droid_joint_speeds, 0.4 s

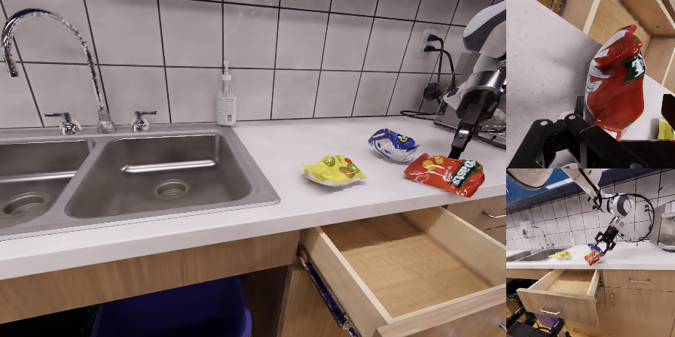R joints -24 54 -6 -61 24 77 -66, 579 -187 253, -37 57 -74, -39 63 67, 76. Camera 150 440 469, 86 -23 -45, -23 -97 5

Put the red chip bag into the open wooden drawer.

[0.02, -0.04, 0.00, -0.15, 0.00, 0.11, -0.03, 0.13]
